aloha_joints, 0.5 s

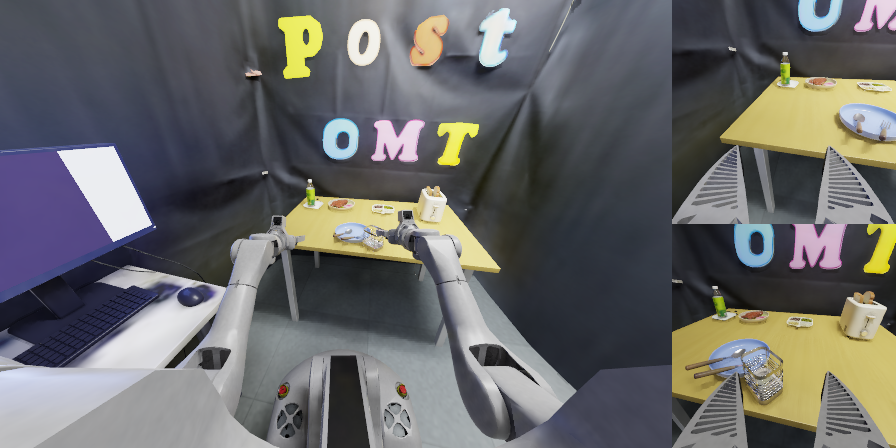R joints -67 -1 -1 -103 1 -53 -1, 521 -225 158, 92 0 -40, 1 -100 1, 119. L joints 68 1 1 -101 0 54 0, 514 234 131, 90 1 -44, 0 -100 -2, 119. Base. Camera -242 24 588, 89 0 -46, 0 -100 0
[1.179, 0.020, 0.009, -1.766, 0.002, 0.941, -0.002, 0.99, -1.171, -0.013, -0.018, -1.794, 0.009, -0.933, -0.010, 0.99, 0.000, 0.000, 0.000]

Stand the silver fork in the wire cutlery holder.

[1.179, 0.020, 0.009, -1.766, 0.002, 0.941, -0.002, 0.99, -1.170, -0.013, -0.018, -1.793, 0.009, -0.933, -0.010, 0.99, 0.023, 0.009, 0.042]
